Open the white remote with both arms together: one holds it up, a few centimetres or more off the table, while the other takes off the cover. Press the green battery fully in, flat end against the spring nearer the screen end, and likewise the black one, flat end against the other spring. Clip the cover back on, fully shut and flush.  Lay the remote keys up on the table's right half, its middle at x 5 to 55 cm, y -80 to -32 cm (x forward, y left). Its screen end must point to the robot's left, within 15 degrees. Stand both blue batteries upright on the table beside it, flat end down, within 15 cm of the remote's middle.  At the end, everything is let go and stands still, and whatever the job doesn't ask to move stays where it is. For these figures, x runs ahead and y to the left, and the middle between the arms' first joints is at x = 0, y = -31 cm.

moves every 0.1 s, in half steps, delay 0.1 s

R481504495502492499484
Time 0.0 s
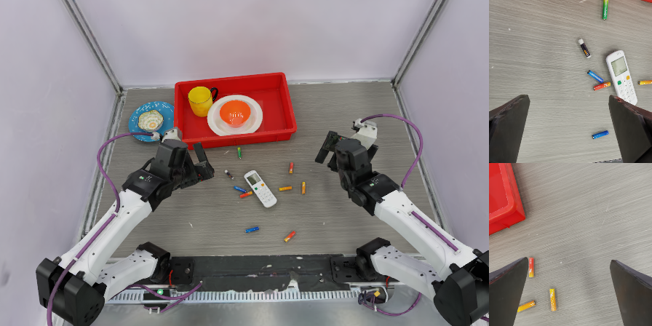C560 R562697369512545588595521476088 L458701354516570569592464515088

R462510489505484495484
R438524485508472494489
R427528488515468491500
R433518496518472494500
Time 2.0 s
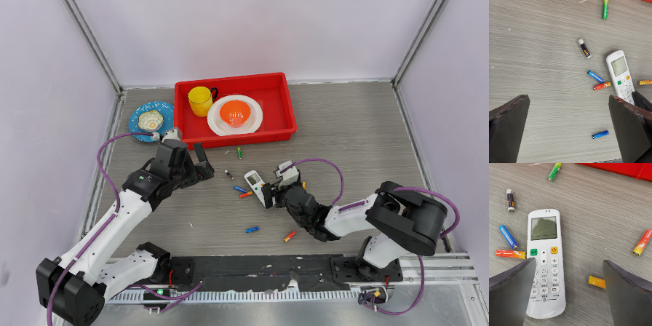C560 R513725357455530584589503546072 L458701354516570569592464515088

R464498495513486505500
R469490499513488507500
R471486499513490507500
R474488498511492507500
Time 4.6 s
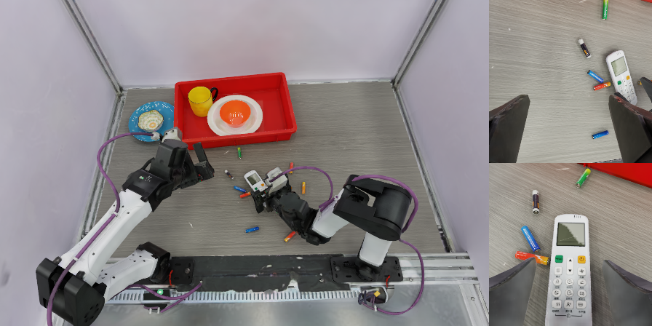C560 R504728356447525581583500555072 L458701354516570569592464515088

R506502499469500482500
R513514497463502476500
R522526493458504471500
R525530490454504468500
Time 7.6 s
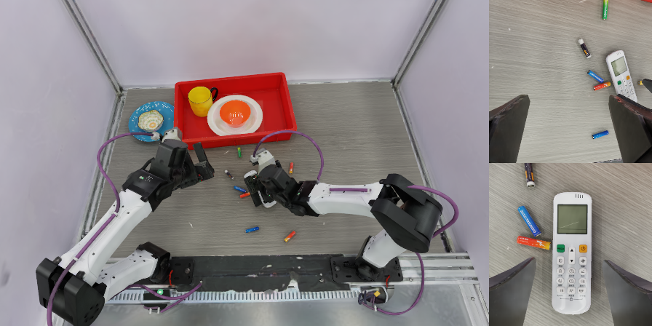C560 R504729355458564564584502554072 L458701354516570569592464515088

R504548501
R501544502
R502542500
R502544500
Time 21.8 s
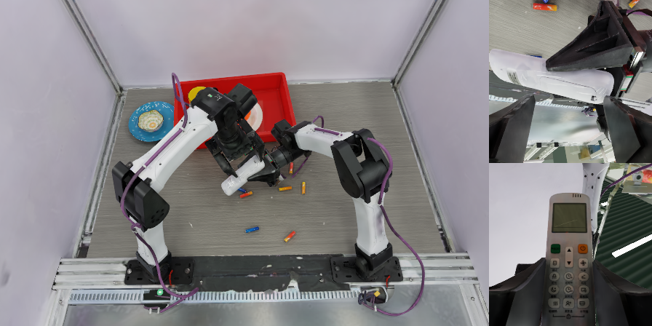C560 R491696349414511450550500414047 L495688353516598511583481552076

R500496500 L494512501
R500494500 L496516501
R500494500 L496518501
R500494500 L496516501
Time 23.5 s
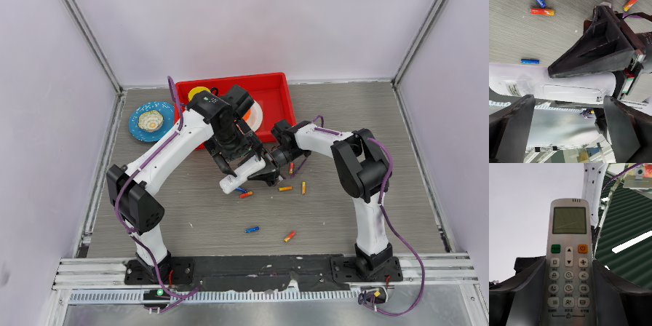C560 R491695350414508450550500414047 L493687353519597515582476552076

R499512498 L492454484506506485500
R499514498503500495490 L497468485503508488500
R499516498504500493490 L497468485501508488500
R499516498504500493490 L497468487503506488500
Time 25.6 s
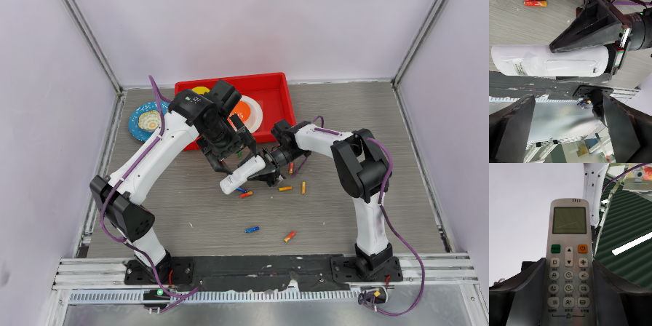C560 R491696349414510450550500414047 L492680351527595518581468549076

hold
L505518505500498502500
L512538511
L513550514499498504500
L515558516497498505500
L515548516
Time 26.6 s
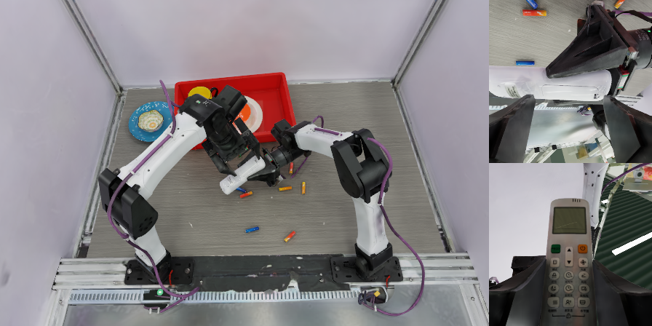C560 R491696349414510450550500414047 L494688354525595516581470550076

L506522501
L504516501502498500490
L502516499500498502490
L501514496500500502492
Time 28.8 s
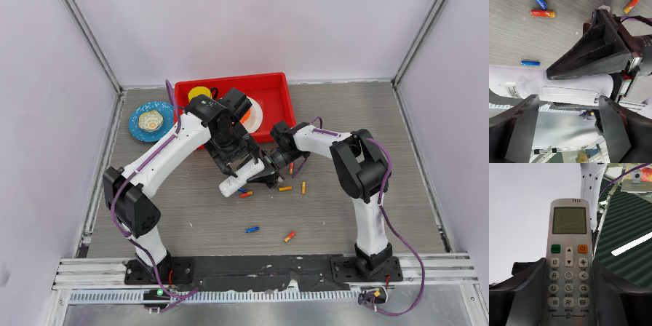C560 R490697348415510449551499414047 L493690353519597515582476552066

R503496505 L461516468484502523500
R501496504 L461516468482502522500
R503496505 L461516468482502522500
R501496502 L461516468483502520500
R501496502 L461516468485502521500
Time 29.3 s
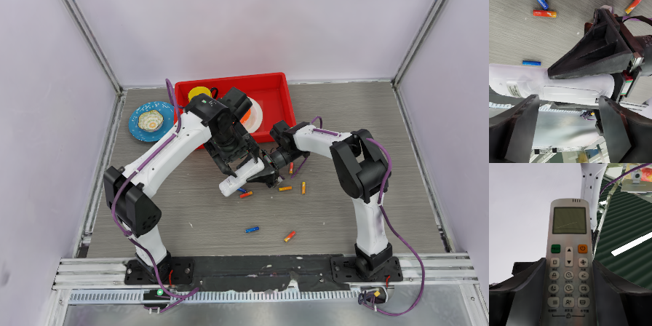C560 R490696348415510449551499414047 L493689353518597515582477552066

R501496502 L463516466485502519500
R501496502 L459514465489504512500
R501496502 L458512463495504505500
R501496502 L458512463499504494500
R502496500 L460510461503504486500
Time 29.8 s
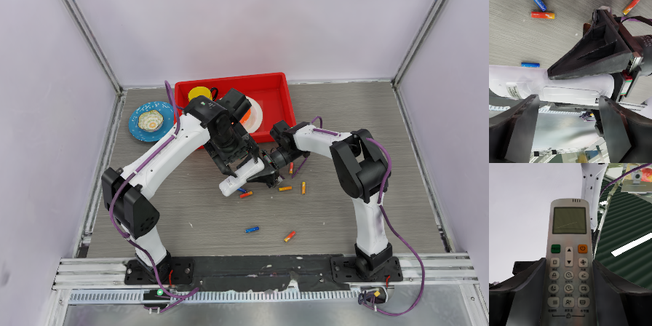C560 R490697349415511449551499414047 L493690353520596518581473552066

R502496500 L464506462505506481500
R502496500 L466502463506506477500
R502496500 L466500463501508486500
R502494500 L465502465495508495500
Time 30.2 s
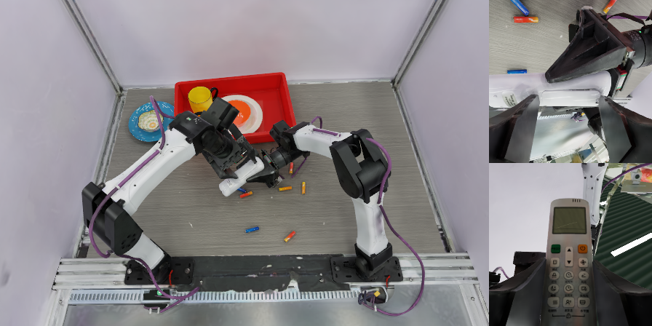C560 R490697348415511449551500414047 L493690353534590528576457549066

R502496500 L467506465491508504500
R502494500 L469508466488508507500
R502496500 L469508466488508507500
R504494501 L469508466488508507500
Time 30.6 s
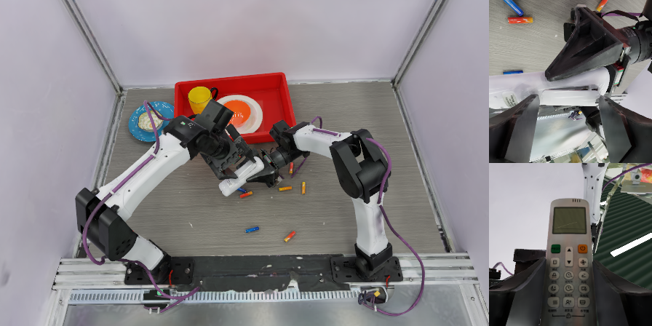C560 R490697349415511449551500414047 L493689353537588529575453547066

R502496500 L469508466488508507500
R502496500 L469508466488508507500
R502496500 L482502479488506507506
R502496500 L497496495487506509506
R502496500 L507488506485506513516
R501496496 L517478514484506515512
R496498491 L509474506486506513508
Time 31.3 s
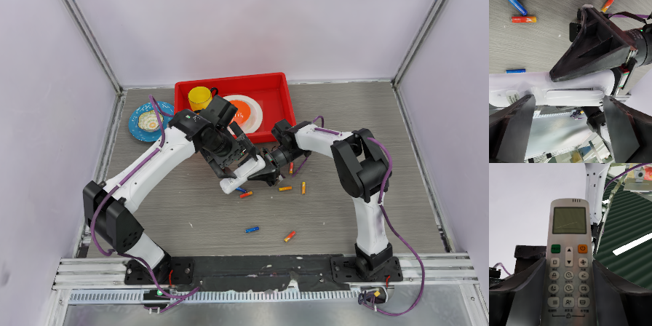C560 R491696350414509451550500413047 L493690354532592524577460550079

R493500486 L501470496491504510500
R493504486 L506464483498506501500
R495506488 L515456479503506495500
R493508488503498495490 L528452480509506488500
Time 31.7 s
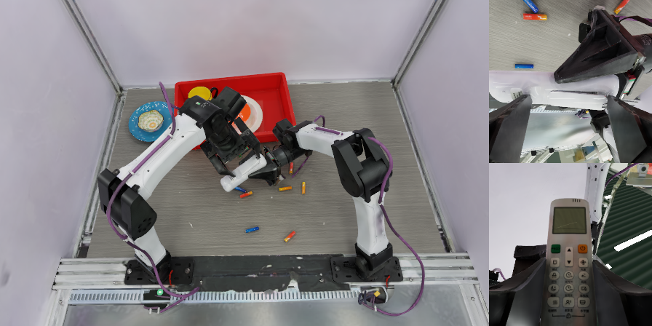C560 R492695351413507451549499413047 L493689354524595518580470551083

R494510490505498495490 L535448482510506484500
R497510495505498495490 L529452491523544491500
R500514498504500493490 L521452497535584500500
R500518500502500492490 L516458504545618509500
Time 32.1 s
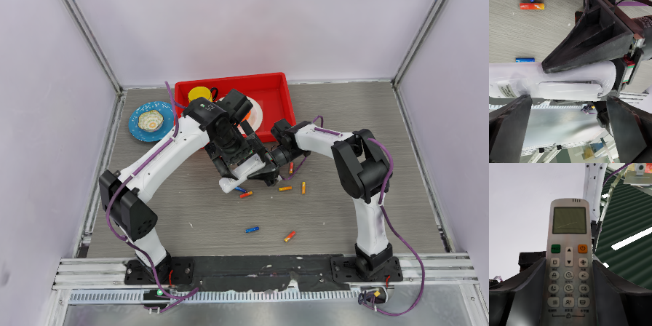C560 R491694349414506450551500414047 L496687351525595518585469542083

R500518502504500493490 L511472505550640516500
R500518502504500493490 L507482504550648523500
R500518502504500493490 L503482503552654523500
R500518502504500493490 L503478505554656522500
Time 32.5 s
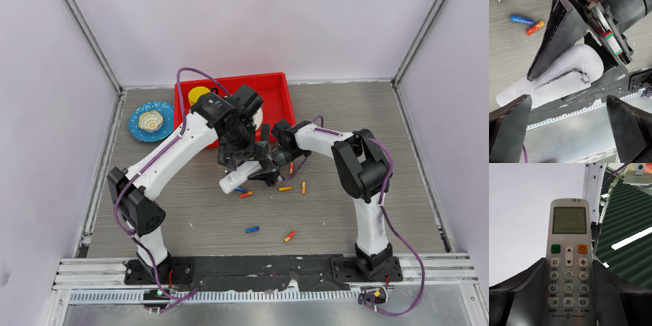C560 R491693349414506449551500414047 L497685350527594519595477479083

R499520504502502492490 L502476507554658522500
R499520504502502492490 L504480516542616512486
R498518501 L507482522529574501486
R500514500 L507484529518538494489
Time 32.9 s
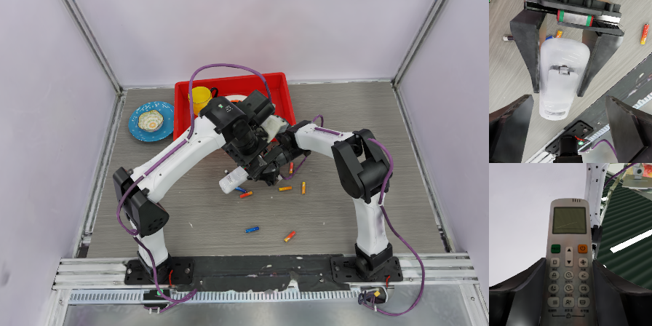C560 R491694349414508450551501414047 L496686349527594518563497423075

R500510498 L511484523511520490500
L516484520509512488500
L516484518507508487500
L517484516506504485500
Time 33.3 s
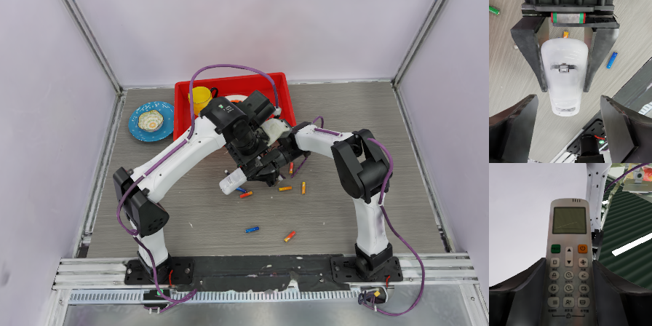C560 R491696349414510450550499414047 L495686350527594518553501415069

R500496498 L517484516506502485500
R500494498 L517484516506502485500
R500494498 L515484514505502487500
R500492498 L513486507503502488500
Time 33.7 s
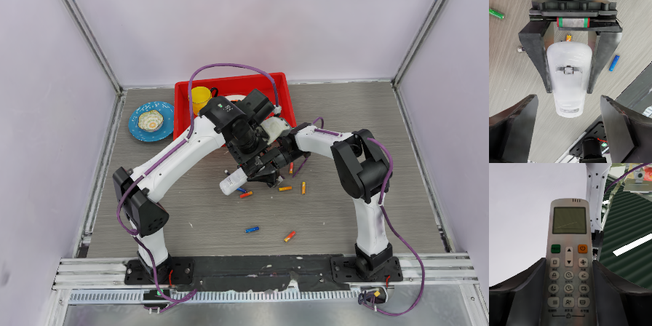C560 R491697349414510450550499413047 L496686352529594520553501415069

R500492500 L510488500502502492500
R502492499 L507490498499502494500
R502492499 L503490497
R500492498 L501490496
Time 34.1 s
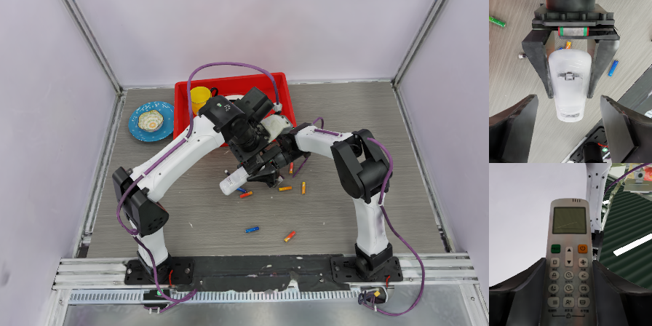C560 R491697349414510450550499413047 L497685352532593520552500415069

R500492498 L499490498
R500494498 L498492500
L496494499
L496496499
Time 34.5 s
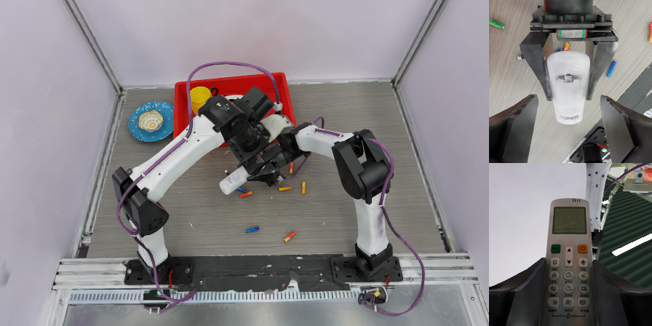C560 R491696349414510450550500413047 L498685352533592520552499415069

L496496499
L497496497
L497496497
L497498497
hold
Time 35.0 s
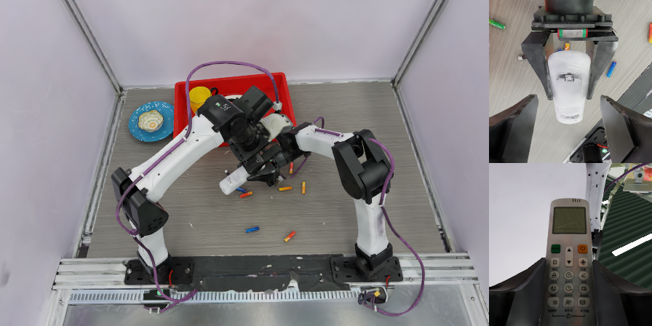C560 R491696349414510450550500413047 L497684352534592520552499415069

hold
hold
hold
hold
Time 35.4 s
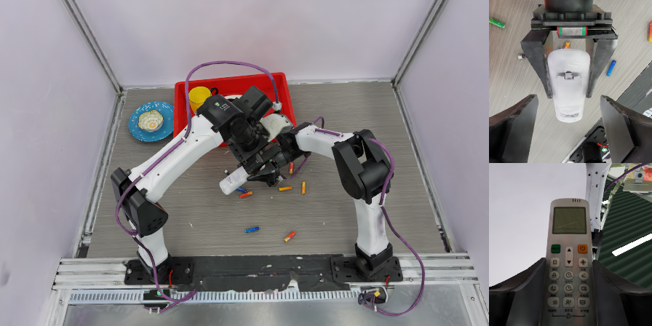C560 R491696349414510450550500413047 L497684352533592520552499415069

L500502502502500500467
L498504501502502499467
L501514504502502499477
L504526507
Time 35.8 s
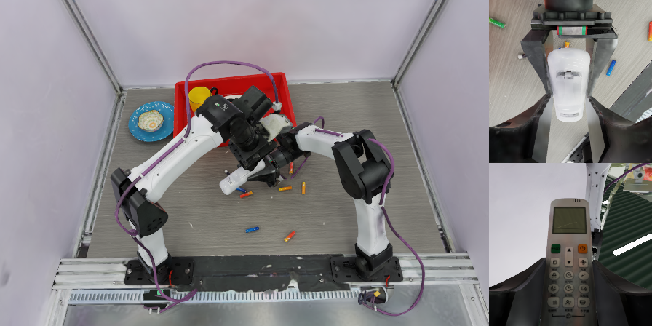C560 R491696349414510450550500413047 L497684352534592520552500415037

L510538511
L515546514
L516536512
L512526511
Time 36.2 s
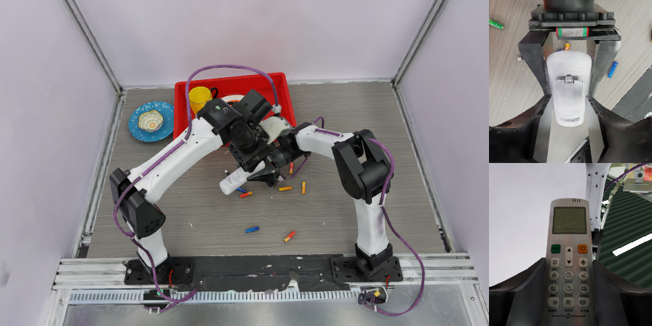C560 R491696349414510450550499413047 L497687352534592520552500414037

L510518509500500500494
L507518506500500500494
L505518505
L505518505
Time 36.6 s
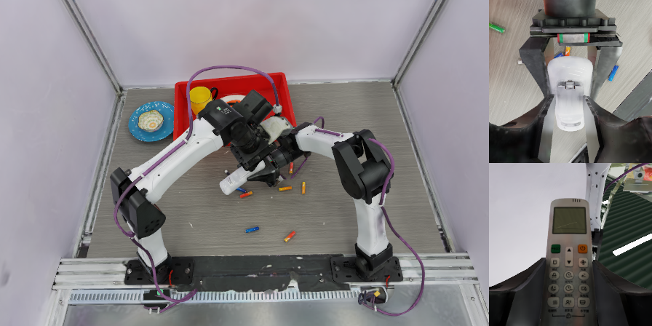C560 R491696349414510450550499413047 L498687353535591521552500414032

L503516503
L503512503
L501508502500500502486
L502506500500500502486
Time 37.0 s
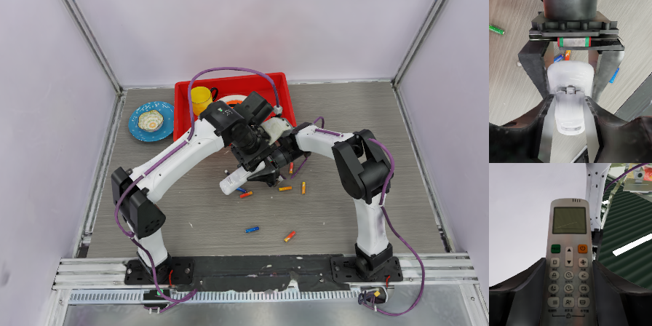C560 R491696349414510450550499413047 L498689353535591521552500414030

L500506502500500502490
L500506502500500502492
L500506502500500502492
L500506502500500502492
L500506502
L500506502
L496492499
L491480496
L483458492
L477436486
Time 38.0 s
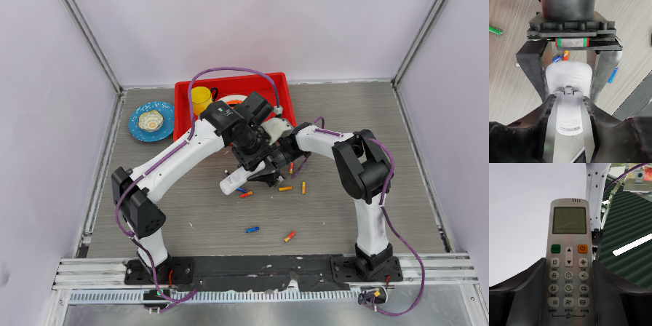C560 R491696349414510450550499413047 L499689353535591520551499414027

L456424485499498506490
R500504502 L440422485498496508490
R500504502 L418460498491494518490
R500504502 L407498510485492527490
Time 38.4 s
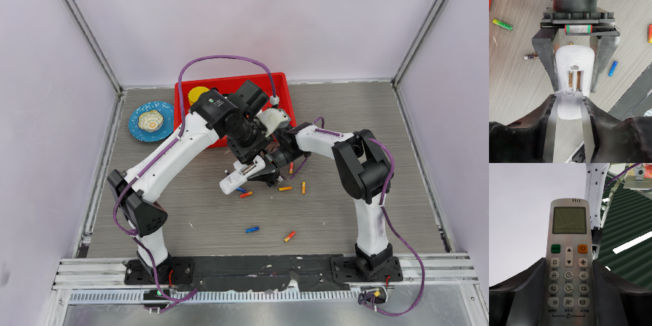C560 R491695349414509450550499413047 L495679353535591522552501415027

R498504501 L410520515482492531490
R498504501 L418536517482494531490
R498504501 L426538517483498527490
R500504502 L430538518484498525490
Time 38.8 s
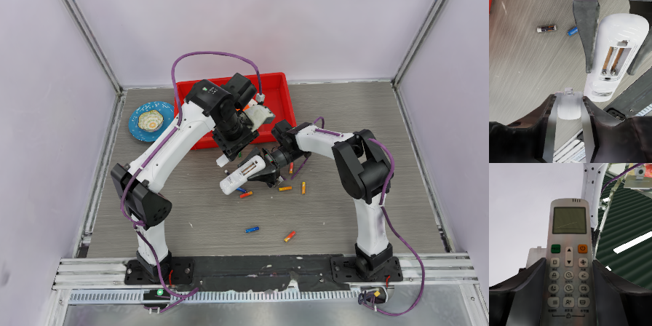C560 R491695349414509450550498413047 L482684359520597517557502418027

R500504502 L426550507479500526490
R500504502 L425562496474502529490
L429562487472502528490
L438564491478504523490
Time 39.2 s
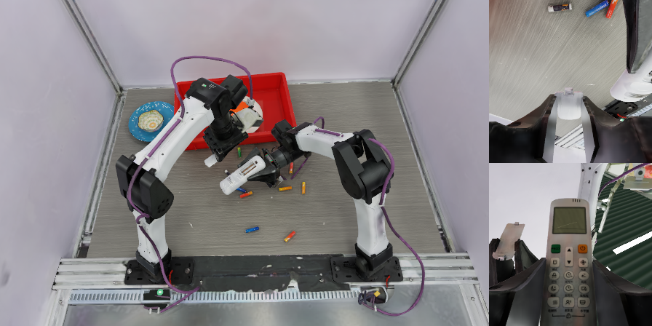C560 R491695349414509450550499413047 L473692362509599509558502419027

L446566495481504518490
L451570498484506515490
L462574503489506510490
L470578505494508509490
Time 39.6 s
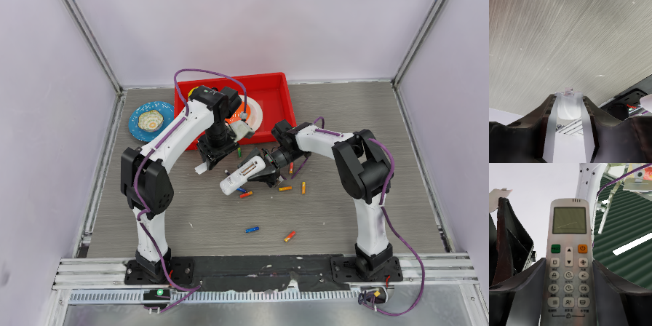C560 R491696349414510450550499413047 L465704362499600498557499418027

L475580502494508507490
L483580502499508504490
L487580503502508500490
L489576502502506499490
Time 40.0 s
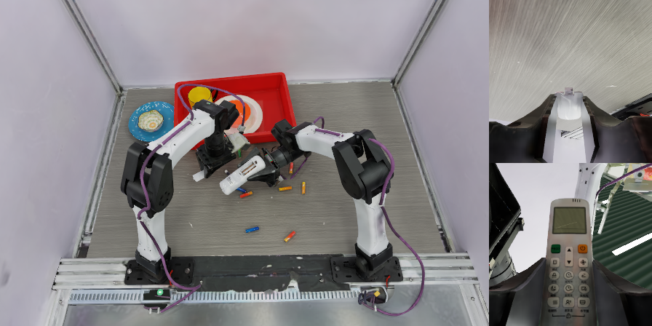C560 R491696349414510450550500413047 L461718362495600495555498416027

L495550505505504497490
L498540508505504497490
L501534506
L498536500
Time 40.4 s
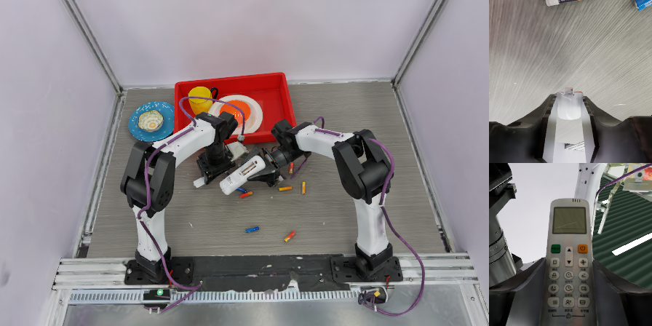C560 R491696349414510450550500413047 L461729362496600498552500415027

L497532495
L497526495
L497518495
L497514495
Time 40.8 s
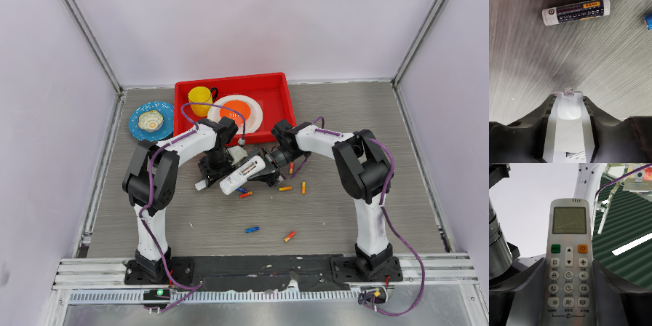C560 R491696349414510450550500413047 L461734362497600498552500415027

L496514493
L496514491498502501490
L494512490
L494506490
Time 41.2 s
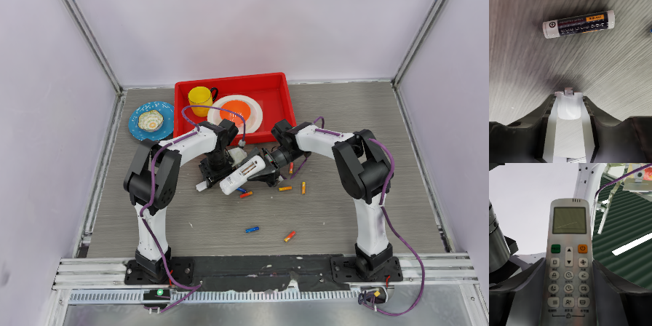C560 R491696349414510450550500413047 L461737363497600499552501414027

L496500491
L496498491
L497496489
L495496488495500503490
